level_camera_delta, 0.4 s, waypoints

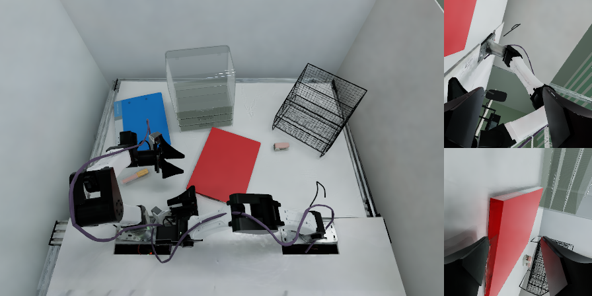R -115 915 295, -16 37 91, -3 -93 37, 62. L -149 795 375, 95 22 20, 14 -93 34, 71. Camera 965, 0 88 48, 100 0 0

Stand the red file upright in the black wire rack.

R506507506500500497501 L500500500500500500499
